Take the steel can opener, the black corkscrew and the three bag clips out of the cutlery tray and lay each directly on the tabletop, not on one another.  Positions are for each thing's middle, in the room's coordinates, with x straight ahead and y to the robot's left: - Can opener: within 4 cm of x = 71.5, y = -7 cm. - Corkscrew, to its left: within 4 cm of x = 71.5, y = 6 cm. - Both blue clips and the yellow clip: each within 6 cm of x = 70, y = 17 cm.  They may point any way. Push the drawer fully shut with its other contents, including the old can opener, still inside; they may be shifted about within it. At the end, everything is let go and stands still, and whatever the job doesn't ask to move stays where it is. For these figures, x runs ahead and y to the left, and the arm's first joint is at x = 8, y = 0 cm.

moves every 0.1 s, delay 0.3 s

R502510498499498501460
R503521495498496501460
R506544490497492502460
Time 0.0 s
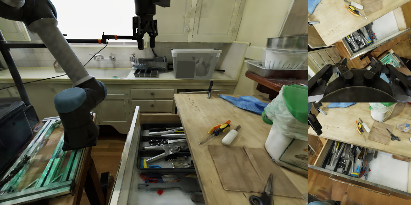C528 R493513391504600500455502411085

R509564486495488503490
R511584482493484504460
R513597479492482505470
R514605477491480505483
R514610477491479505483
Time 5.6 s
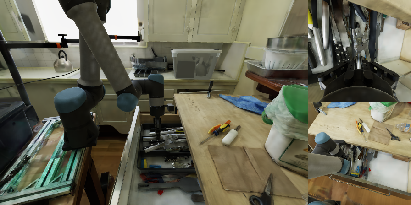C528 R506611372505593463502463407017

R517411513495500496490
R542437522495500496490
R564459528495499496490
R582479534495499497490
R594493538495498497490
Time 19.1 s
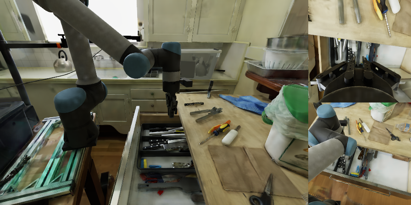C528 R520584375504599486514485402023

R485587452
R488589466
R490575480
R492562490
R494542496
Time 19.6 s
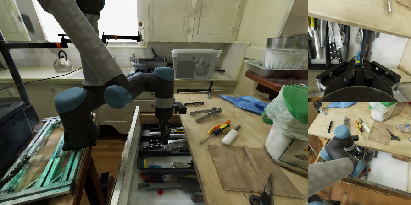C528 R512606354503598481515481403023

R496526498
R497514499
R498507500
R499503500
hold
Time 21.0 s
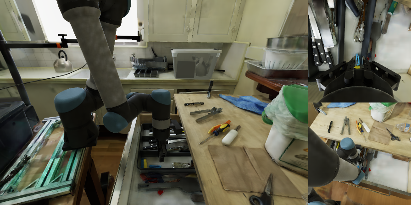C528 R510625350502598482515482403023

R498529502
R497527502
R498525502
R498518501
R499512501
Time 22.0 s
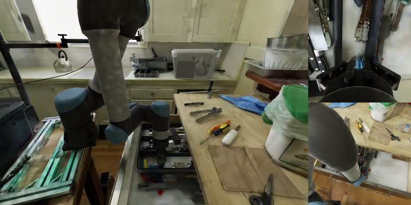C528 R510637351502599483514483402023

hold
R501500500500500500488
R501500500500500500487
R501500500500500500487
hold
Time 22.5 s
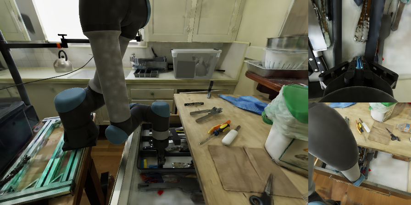C528 R510638351502598483513482402013

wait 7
R500489500
R501478500
R503461502
R504447504
R507430511
R509418517
R512407524
R513399529
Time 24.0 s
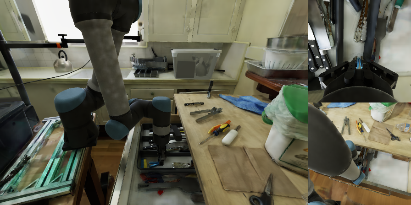C528 R510630351502598483513483402013

R518397537
R521397543
R530408555
R538419565
R548439576
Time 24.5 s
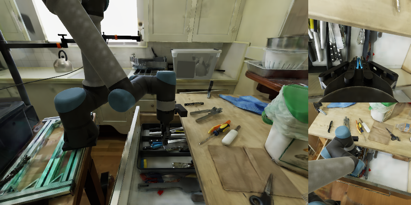C528 R514604358501599483513483402013

R555457584
R560474589
R562486593
R561494596
R559498598
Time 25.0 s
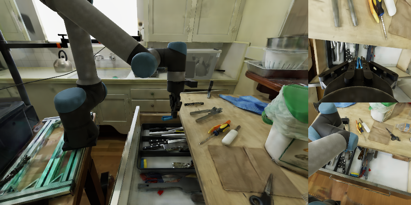C528 R527582378502598483513483402013

R556501601
R553503603
R550504604
R547504605
R541508597
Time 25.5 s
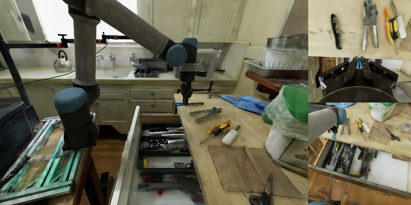C528 R545580407502598483513483402013

R537512588
R526521565
R518529544
R510531526
R505531514
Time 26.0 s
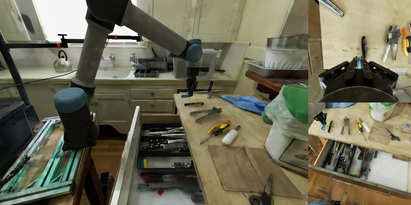C528 R558581436502598482513482402013

R503523507
R502515504
R501509502
R500505501
R499503501
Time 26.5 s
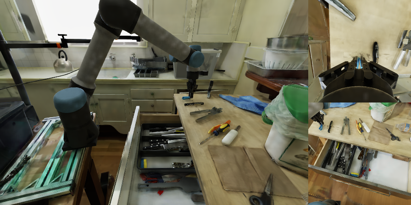C528 R562589444502598482513482402013

R499502501
hold
hold
hold
hold
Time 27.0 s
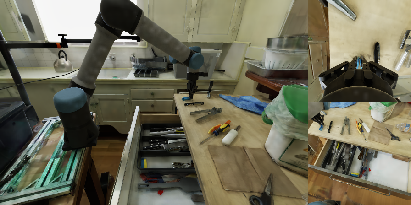C528 R562591445502598482513482402013

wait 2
R500500499500499500517
R500499499500499500517
R500488499500499500517
R501477499500500500517
R496465492500499499510
R491456484
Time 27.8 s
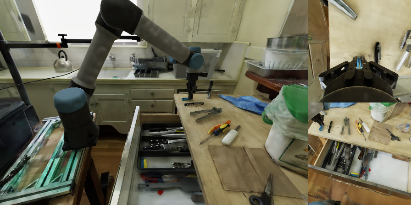C528 R562591445502598482513482402017

R478461462501497498540
R466470442501496497540
R454481424501494497540
R446489413501493496540
R442495406502493496540
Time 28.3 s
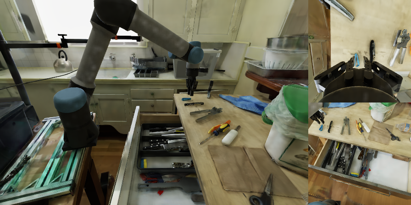C528 R559583441502598483514482403030

R439498403502492496528
R438500401502492496515
R437500401502492495515
R437501401501492495500
R437502402501492495500
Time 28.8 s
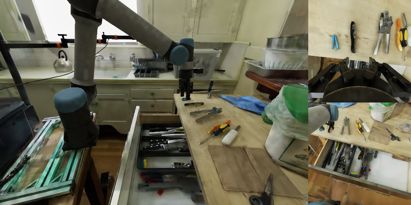C528 R544580415507599485521483404076

R437509403501493496500
R438515403501494496500
R439527406501495497500
R440537409501495497500
R443550415501497498500
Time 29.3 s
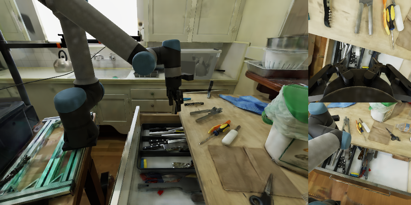C528 R525581385512598487528484405085

R446560420
R449569426
R452577431
R460582446
R467586460
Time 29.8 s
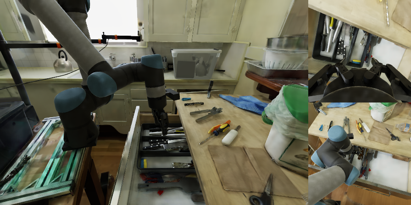C528 R508594358514598489532485406085

R477575476
R484563487
R490542494
R495526497
R497513499
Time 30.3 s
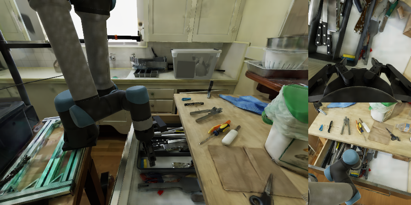C528 R497618342515598489532485406085

R499506499
R500503499
hold
hold
hold
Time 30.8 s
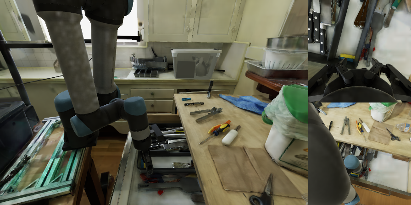C528 R495627342515598489532485406085

hold
hold
R499509500
R497518501
R496526501
R495531502500499500500
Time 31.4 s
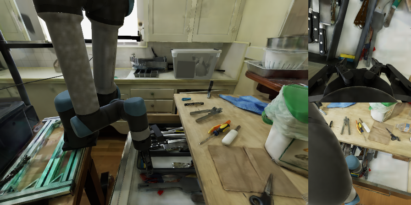C528 R495627341515598489532485406085

R496531502
R497529502
R498521502
R499514501
R499508501
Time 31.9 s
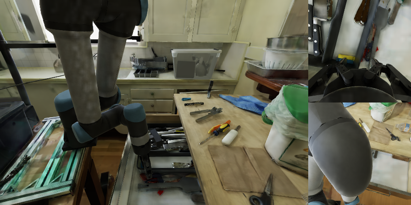C528 R494634341515598489532484407085

R499504500
R508502501
R516501501
R524500502
R530500503
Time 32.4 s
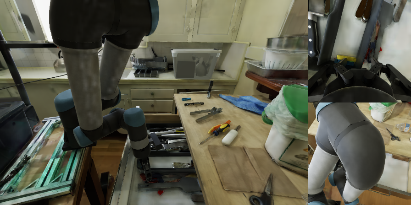C528 R494639342515598489533485407085

R532499503
R532499503
R525498503
R517498502
R510488501
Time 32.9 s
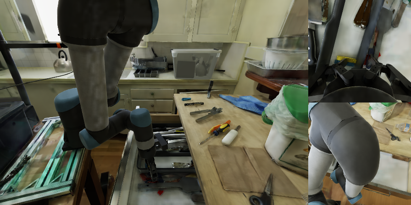C528 R501639342515598489533485407085

R505479501
R503467501
R501458501500499500500
R499463503500492501462
R497470505501485502462
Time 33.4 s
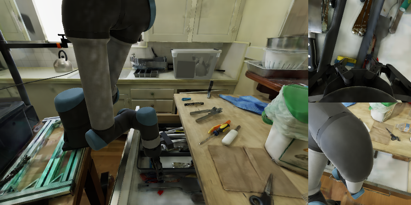C528 R506637343515598489533485407085

R495480510501472504462
R493488513502461505490
R491493516502451507476
R490495518502444508490
R489496519502440509500
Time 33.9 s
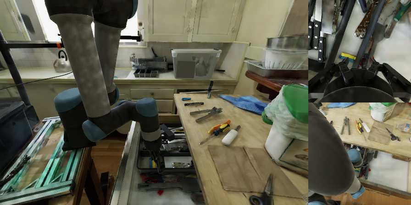C528 R505628344514599492544486411064

R489496519501437509500
R490496519500439509500
R490496518498442508500
R492500515498452507500
R494504512498461505500
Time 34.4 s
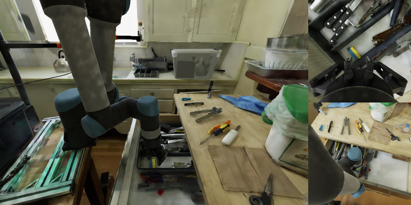C528 R502627349508600500586493449047

R496512508498474504500
R498519505499483502500
R499517503499491501500
R499512501499495501500
R499507501
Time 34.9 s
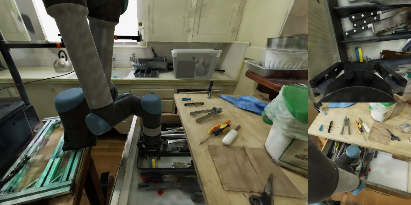C528 R500628353501600501600499494047

R499503501
hold
hold
hold
hold
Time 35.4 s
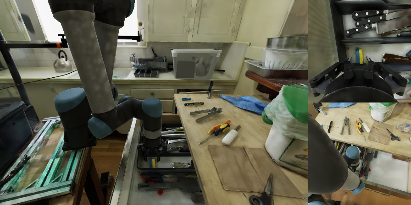C528 R500631354500600500600500500047

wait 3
R501508500500498500500
R502515501500496500500
R502521501500496500500
R502524501500496500500
R501519500
R501514500
R500508500500499499460
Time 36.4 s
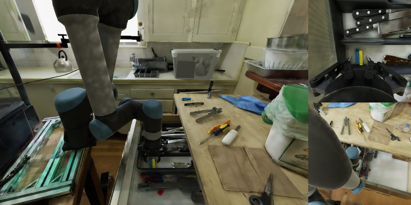C528 R500634354500600500600500503047

R500505500500500499460
R500502500500500500460
hold
R499501500501500500467
R499499500501500500476
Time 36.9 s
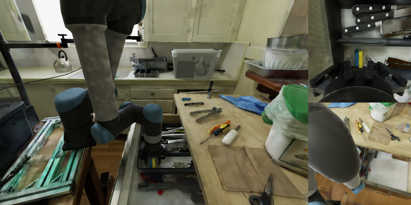C528 R500638354500600499600500505040

R499499501501500500476
R499499501500500500476
hold
hold
R500489500
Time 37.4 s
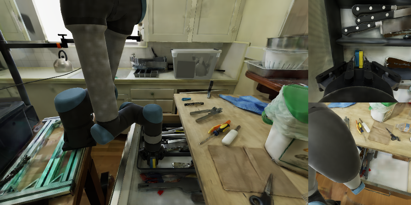C528 R500638354500600500600500505024

R500478500
R503462502500502500490
R505449504500504500490
R512435510500510500490
R517424516500516500490
R524414523500523500490
R528407528500528500490
R532403533500531500490
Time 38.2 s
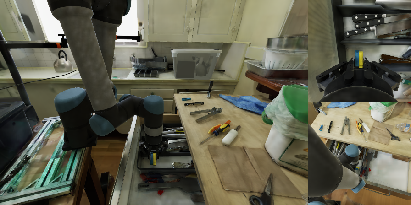C528 R502627355500600500600500502024

R534402537500533500490
R540408547500535499490
R544414555500536499490
R550430567500536499490
R554445576500535499490
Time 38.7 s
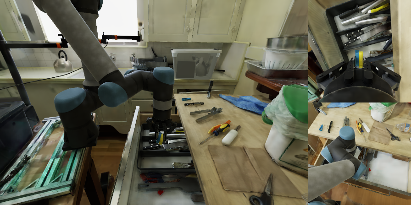C528 R510601363499600500596501473024

R557463583500533500490
R559477588500531500490
R558488593500529500490
R556494596500529500490
R551498599500529500490
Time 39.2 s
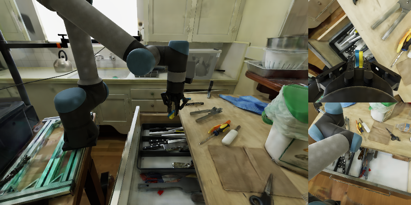C528 R526581383500600500580500441024

R546501602500529500490
R539503604500529500490
R534504606500529500490
R529505607500529500490
R526505608500529500490
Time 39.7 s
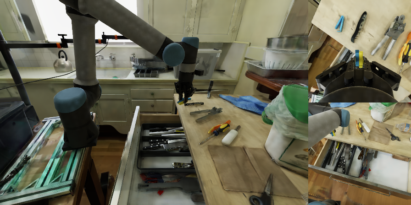C528 R542579411500600500559500419024

R521509598500526500490
R518513588500524500490
R512522564500517500490
R508529542500511500490
R505531524500507500490
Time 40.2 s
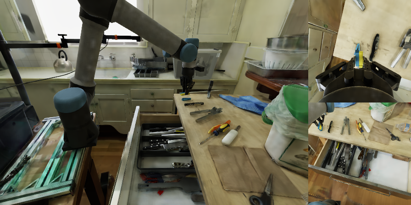C528 R551581443500600500532500405024

R503530512500503500490
R502522506
R501514503
R500508502
R499504501
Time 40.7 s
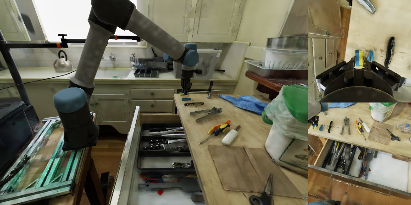C528 R553588456500600500521500402024

R499503500
R499502500
hold
hold
hold
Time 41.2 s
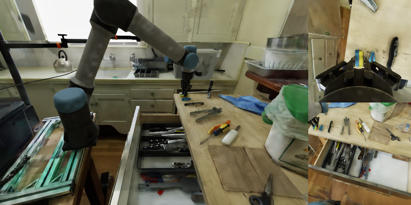C528 R554591456500600500521500402024

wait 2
R500500500500500500518
R500499500500500500518
R500489500500500500518
R500478500500500500518
R496466493500501500512
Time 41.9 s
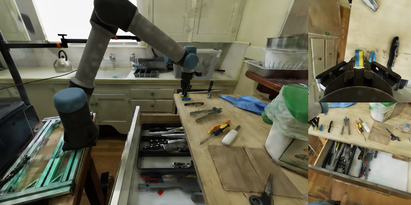C528 R553591456500600500521500402024

R492456486
R478461465500502499460
R466470446500502498460
R454481428500503497460
R446490416501503497490
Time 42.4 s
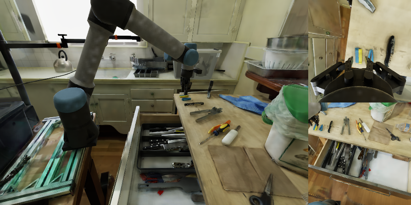C528 R552586455499600500520500402042

R442495409501503497472
R439499405501503497485
R438500404501504497500
R437501404500504496500
R437502404500504496500
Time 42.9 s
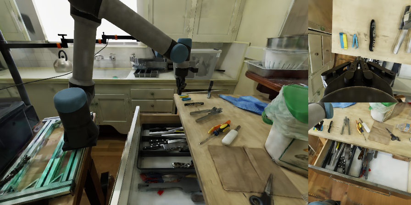C528 R539580434501600500517500402002

R436502404500504496499
R436503404500503497499
R436503404501503497499
R436503405501503497499
R436503405501504497499
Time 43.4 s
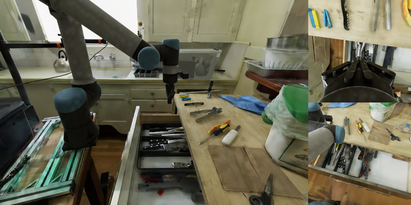C528 R520581404504600500513500401001

R436503405500504497499
R436504406500504497499
R436504406500504497499
R436504406500504497499
R436504406500503497499
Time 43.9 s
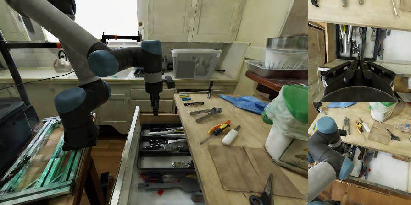C528 R501582375507600501510500400001

R436504406500503497499
R436504405500503497499
R435504405500504497499
R436510407500504497499
R437516408500504497499
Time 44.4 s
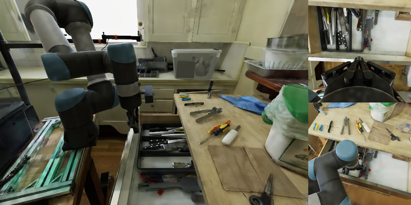C528 R482583345510600501506500400001

R447537422500503497499
R456556435500502497499
R471577456
R482593473
R491593486
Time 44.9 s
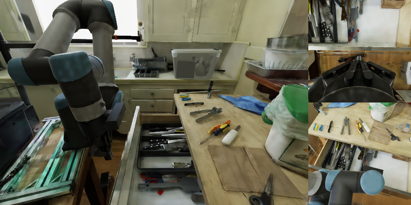C528 R465588318513599501502500400001

R496588495
R499573499
R500559501
R500539501
R500524501
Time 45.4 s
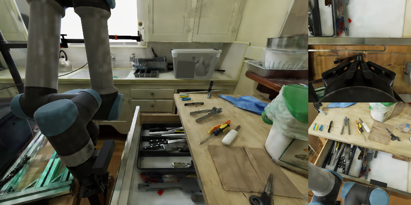C528 R459614308514599501501501400001

R500513501
R500506500
R500502500
hold
hold
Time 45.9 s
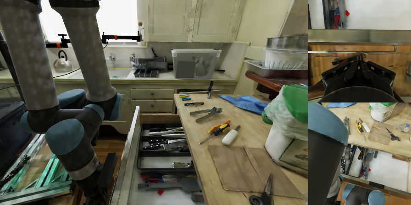C528 R459626309514599501501501400001

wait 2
R504500499
R508500499
R513500499
R516500499
R523500499499500498499
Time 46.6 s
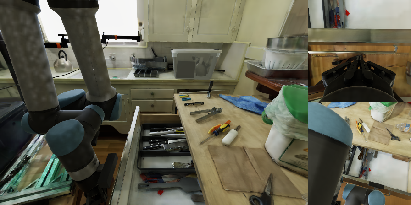C528 R459626309514599501501500400001

R528500499499500495499
R538500499499500492499
R547501499500500490499
R557501499500500487499
R564501499500500486499
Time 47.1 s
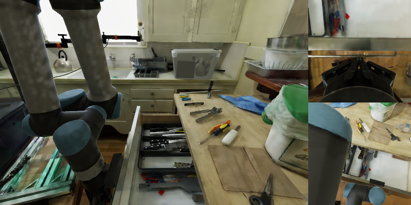C528 R464626309516599500501500400001

R569501500500500485499
R572501500500500484499
R574501500500500484499
R574501500500500483499
R574501500500500483499
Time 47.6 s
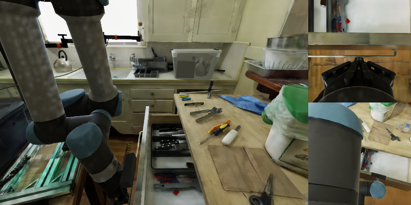C528 R481627309528596500501500400001

R574501500500500483499
R574501501500500483499
R574501501500500484499
R574500501500500484499
R574500501500500484499
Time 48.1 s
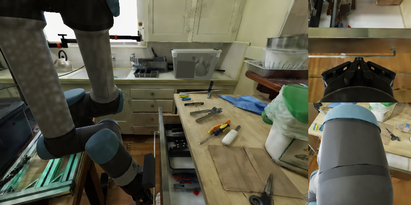C528 R503627309544590500501500400001

R573500501500500484499
R571500501500499484499
R564500501500499486499
R557500501500499487499
R546500501500500490499
